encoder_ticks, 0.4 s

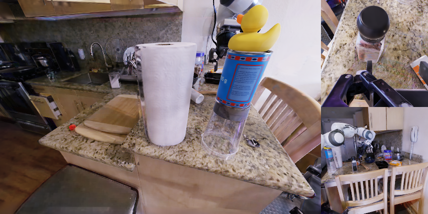R joints -7 40 -8 -55 26 64 27, 607 -13 150, -44 43 -79, 63 77 8, 73. Camera 328 543 303, 70 -49 -53, -58 -81 -2
1968,2508,1959,1419,2349,2781,2358,73

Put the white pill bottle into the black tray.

2063,2427,1954,1341,2224,2936,2252,74
